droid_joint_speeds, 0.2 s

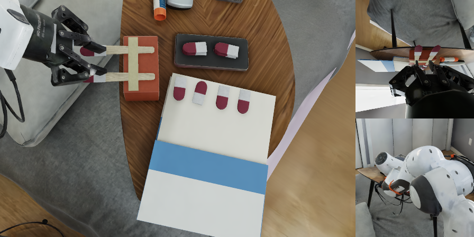R joints 45 7 -69 -122 -40 140 86, 549 -322 72, 13 -61 -79, 98 18 3, 40. Camera 299 -480 629, 27 0 -96, 10 -99 3

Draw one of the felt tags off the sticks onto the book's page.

[-0.17, 0.25, 0.16, 0.16, 0.32, 0.03, -0.14, 0.55]
